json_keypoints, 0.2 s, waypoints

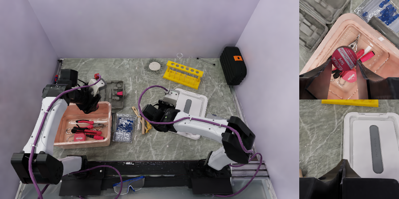R 283 -110 166, 87 -33 -36, -34 -94 2, 0. L 260 252 210, 38 -40 -83, -76 -65 -4, 41. Camera -166 9 965, 52 -3 -86, -2 -100 2
{"right": {"points": [178.1, -70.3, 209.3, 286.4, -100.1, 165.9, 279.5, -118.9, 166.2]}, "left": {"points": [213.8, 300.0, 310.4, 236.5, 232.8, 209.0, 282.6, 272.0, 211.4]}}

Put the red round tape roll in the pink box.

{"right": {"points": [178.1, -70.3, 209.2, 286.4, -100.2, 165.8, 279.5, -118.9, 166.2]}, "left": {"points": [192.5, 309.1, 273.5, 224.1, 254.6, 170.8, 239.5, 267.3, 170.8]}}
